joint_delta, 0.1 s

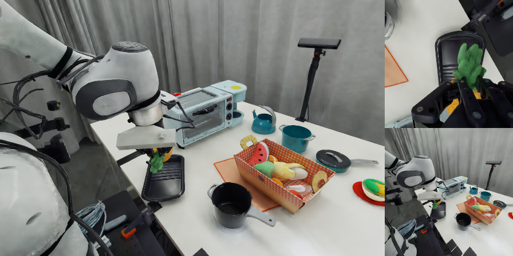R joints 8 -37 20 -174 36 145 -58, 290 142 179, 9 19 -98, -82 57 4, 20. Camera 111 -339 557, 48 72 -50, 80 -59 -9

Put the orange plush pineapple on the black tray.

R525543513484554583466480
